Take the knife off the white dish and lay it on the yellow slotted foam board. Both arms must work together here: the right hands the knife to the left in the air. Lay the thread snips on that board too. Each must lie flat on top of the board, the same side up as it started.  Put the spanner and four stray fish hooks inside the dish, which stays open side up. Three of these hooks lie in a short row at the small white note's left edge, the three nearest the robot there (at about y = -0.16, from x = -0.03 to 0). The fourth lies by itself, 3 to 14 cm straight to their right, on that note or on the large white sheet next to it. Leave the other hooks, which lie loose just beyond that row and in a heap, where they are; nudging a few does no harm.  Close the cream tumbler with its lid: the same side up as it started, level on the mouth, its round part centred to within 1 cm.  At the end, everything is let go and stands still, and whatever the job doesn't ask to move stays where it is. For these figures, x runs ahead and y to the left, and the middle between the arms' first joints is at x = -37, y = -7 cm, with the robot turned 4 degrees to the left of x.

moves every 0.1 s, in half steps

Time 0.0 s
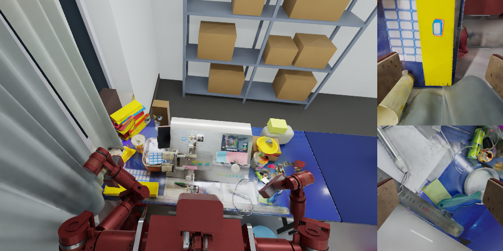C551 R619763346502596529580481557074e646752295 L412752350500600499494499400074e448734326

R503504497501508502500
R510510494501518502500
R519520489501536504500
R525526487504550507500e510512463
R531532481503562510492e511514454
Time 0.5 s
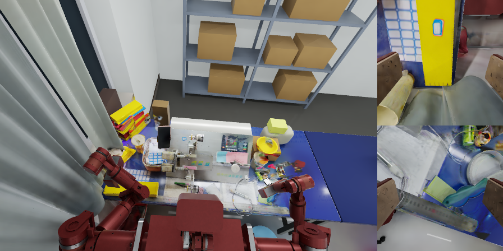C551 R622767344506595531594485530071e645754289 L412752350500600499494499400074e448734326

R536536480503568510492
R536536480505570509492
R535536479505570509494
R536536478503570510493
R536536478503570510494
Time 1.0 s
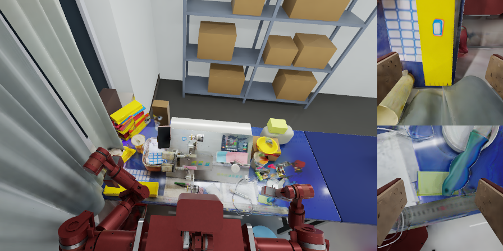C551 R631775339516595528594494466058e642760278 L412752350500600499494499400074e448734326

R533534480504564507494e489512465
R527530483504558507495e493510470
R521522488502538506500
R514514491500522503500
R508508494500512500500
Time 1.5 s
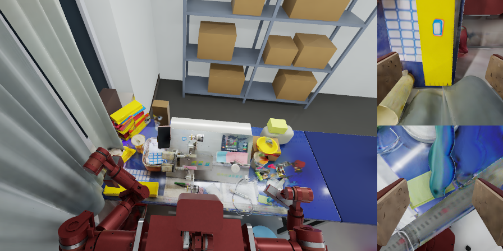C551 R636780337520595524575501434054e639762273 L412752350500600499494499400074e448734326

R505504496
R505502496
R503502497
R503502497
R503502497
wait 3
R503512503
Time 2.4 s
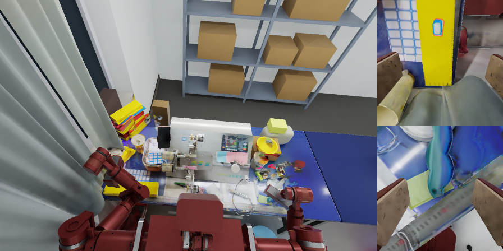C551 R636781336520595523574501433054e638763272 L412752350500600499494499400074e448734326

R504524505
R506546508498500501494
R509562511497500503494
R505550506
R501534502502498499500
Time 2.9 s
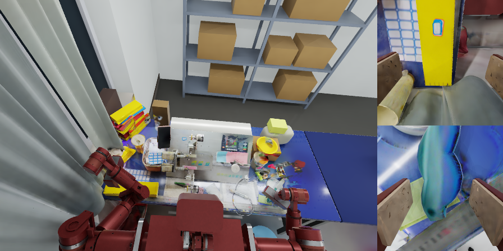C551 R638792339520595523574501432049e637764266 L412752350500600499494499400074e448734326

R501516502502498499460
R502506499500500500460
R500500500500500500471
R500500500500500500471
R500500500500500500471
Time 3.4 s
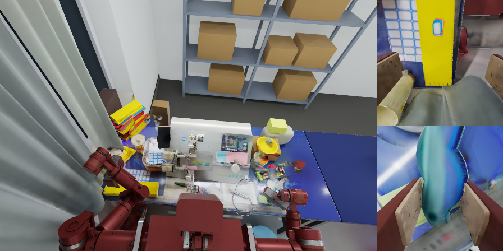C551 R638794339520595523574501433030e638764264 L412752350500600499494499400074e449735326

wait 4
R499484493 L504502502501510502500
R498468488 L508506504504518502500
R492446478502480499490 L515514508505540503500
R487428466500460497490 L520520512507558505500
R485446463499440498490 L527522514509568505500
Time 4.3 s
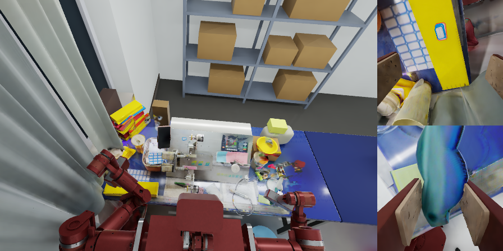C551 R636782333515595527587500450030e643761264 L415755352498600504460503408074e451738322

R479472468500426500490 L530524514512574505500
R474482469500424500490 L531526516511574507500
R471484472500424500490 L531526516511574507500
R459486479500424500490e552464472 L532524513511576507500e476544465
R447488484500422500490 L533522511509576508500e467546467
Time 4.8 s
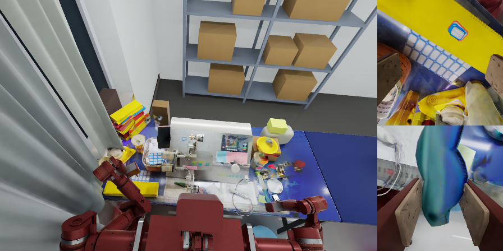C551 R626777326494595530598500521030e655754257 L424761357499599517409506458074e450746312

R432492494500422500490 L538520505507574512500
R422492503500422500490 L547514503507574512500
R404492510500422500490 L553508498503574513500
R391494516500424500490 L556506492501574517500e474524485
R377494522501432502490 L561502488501574520494e475522489
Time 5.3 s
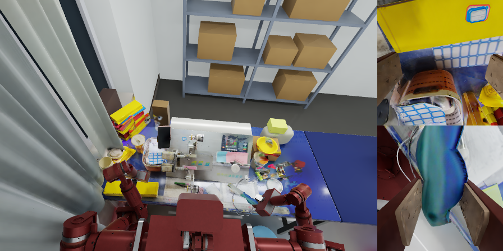C551 R602776327475595519559499581030e652755274 L437763357499598522404493527072e447753306

R370492525501440502490 L561500488501576520494
R368492527500452500490 L563498489501574520495
R368492527500462500490 L565498487501574520500
R367492525501472502490 L565498487501574520500
R367492522501478502490 L565498487500574521500
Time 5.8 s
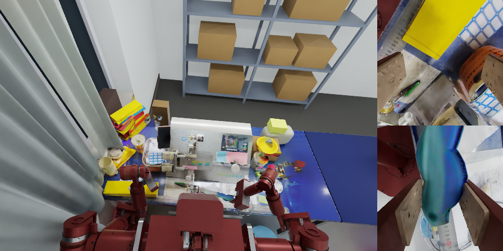C551 R567774333470595508525500597030e629757299 L454763353496597524448477582066e445755305

R367494522500484500490 L566496489500574521494
R366494521500490500490 L566496489501574520494
R366494518 L561496488501568517500
R368494517 L555498491501562517500
R366494518507498499490 L539498494500542513500e494492518
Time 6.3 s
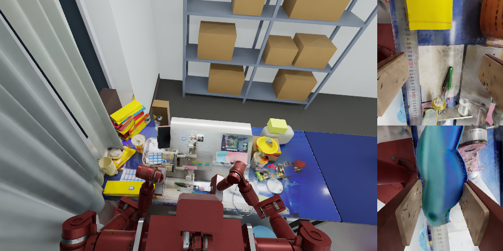C551 R533773339469595507519499598030e601753311 L470762350495596527510473596061e446754307

R366492521512498498490 L525498495501526507500e493494516
R369492524516498497490 L510498499500514503500
R368492527520498496490
R378492526525500495490
R388492526526500497490
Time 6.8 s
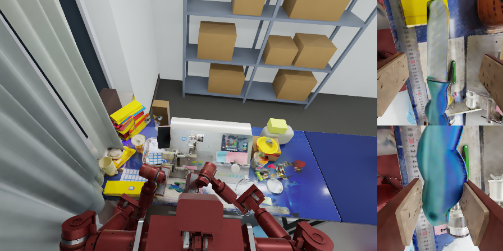C551 R499772345473593523519482596030e577745315 L472762350495596528519473595061e446753309

R422494519519498497490
R452496511513500497490
R480498507506500498490
R493498501
hold
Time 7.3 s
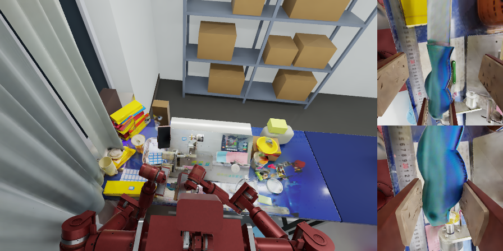C551 R490771347474592530518474595030e570741315 L472762350495596528519473594061e445753309

hold
hold
L501520502500496500490
L501540504502492499490
L499546506499494498495
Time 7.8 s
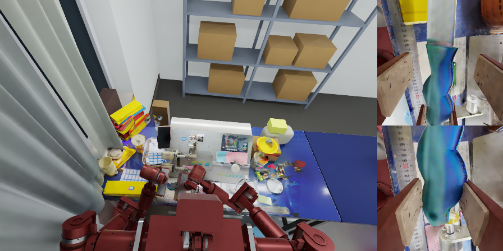C551 R490771348474592530518474595030e570741315 L473767351495596528516473595052e445755306

L498546507
L498526504500498500460
L500508500500500500460
L500500500500500500471
L500500500500498500472
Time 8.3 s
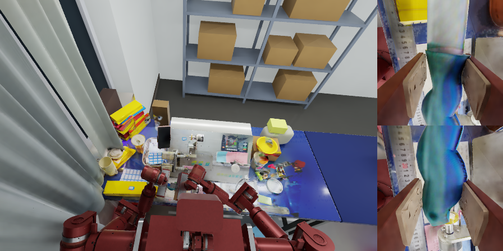C551 R490771348474592530517473595030e570741315 L472772351494596527516474595028e443758303

L500500500500498500472
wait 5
R500500500500502500519
R500500500500502500519
R500500500500498500511
hold
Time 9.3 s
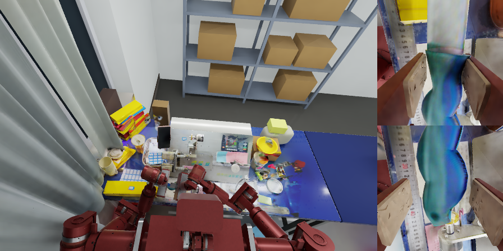C551 R490771348474592530518474595049e570741315 L472772351494596527514474596028e443758303

hold
hold
R506486495
R512470490
R544470487492498499500
R575476487483496498500
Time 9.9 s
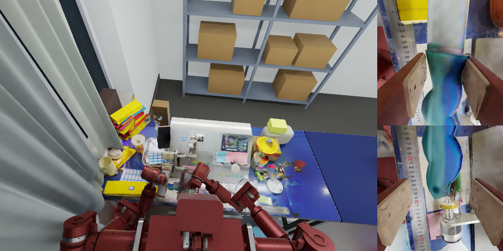C551 R497766345474593526517478596049e573741316 L472772351494596527515474595028e443758303

R606498492475494498500 L497500497
R625514494470492499500 L495498494e485502507
R634532498474494493500 L494496490e484502508
R632544499478496487500 L491496489
R626558501486498480500 L490496488
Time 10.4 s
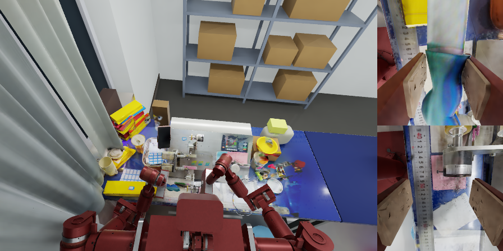C551 R529773345481598504510498599049e593746318 L471771350494596528515473595028e441758304

R620566504494500477500e567530480 L491496486
R612566503496500477500e560528476 L494498490
R605564504496500477500 L495498491
R574546504497500484500 L498500494
R545528501499502490500
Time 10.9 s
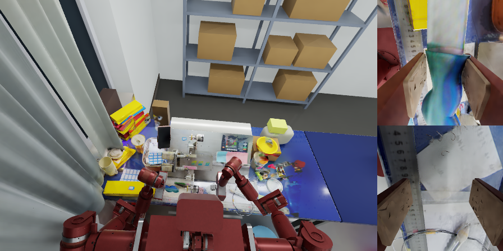C551 R554787345498600500510500599049e607751315 L469770347494596528514473595028e440759303

R521514500
R506504501
hold
hold
L498496504e500500500
L493490516503500497490e504498499
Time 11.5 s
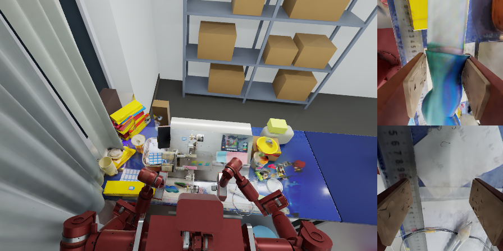C551 R555788345500600500511500599049e608752314 L469770348495596528515473595028e441758303

L484482531506498495490e510496499
L476476543506496495490e514492501
L466474552506496495490e521488503
L451474557507494496490e524486504
L434476555504492499490e525484502
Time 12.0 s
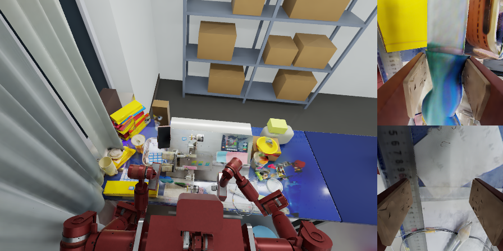C551 R555788345500600500510500599049e608752314 L459764361497594533512468594028e445756304

L419484547500492500490e528482505
L407496536498490501490e528482503
L399510522494490502490e525482502
L396522506488492505490e524482504
L396534488484494506490e524482504
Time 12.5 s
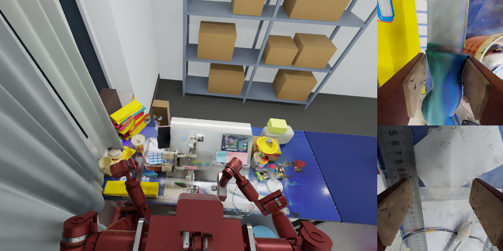C551 R555788345500600500510500599049e608752314 L433765367492596527507473596028e452751305

L403542472480496507490e523482502
L414546457477498504490e518484503
L428548451476500502490e515486503
L441544448477502501490e514488501
L455538452480502501490e510492499
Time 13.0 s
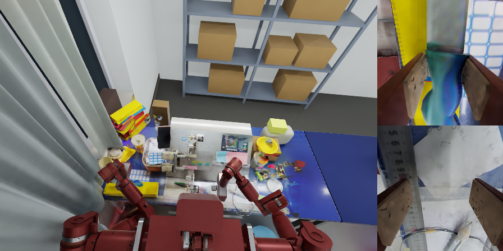C551 R555788345500600500510500599049e608752314 L413777355489599507509494599028e456748305

L469528460484502500490e507494499
L484516477492502499490e504496499
L495506491e502498499
hold
hold
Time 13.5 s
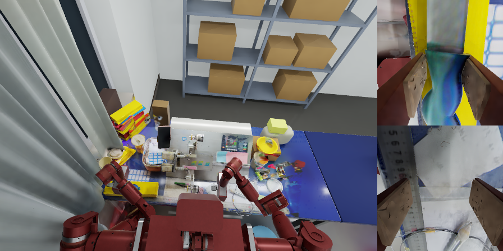C551 R555788345500600500510500599049e608752314 L410780351490599502510499600028e456747305

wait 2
L499514498
L499526496
L501528494e475530476
L500526497e464536475
L497516497498500501516
